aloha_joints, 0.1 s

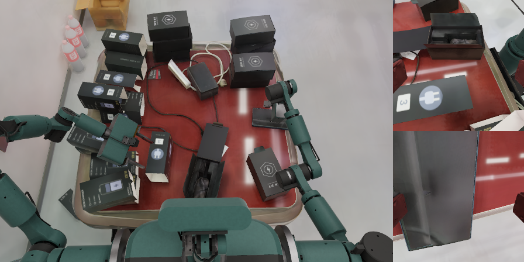R joints 164 -103 80 36 -1 -92 114, 631 -331 64, 25 -2 -97, 96 -13 25, 86. L joints -60 67 90 -114 -32 -57 -40, 359 186 247, -20 -74 -64, -96 27 0, 86. Camera -38 11 1183, 46 0 -89, -2 -100 -1
[-1.052, 1.177, 1.579, -1.994, -0.556, -0.997, -0.698, 1.00, 2.869, -1.797, 1.401, 0.635, -0.012, -1.609, 1.982, 1.00]

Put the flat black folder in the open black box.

[-1.052, 1.177, 1.579, -1.994, -0.556, -0.997, -0.698, 1.00, 2.857, -1.794, 1.401, 0.613, -0.015, -1.573, 1.977, 1.00]
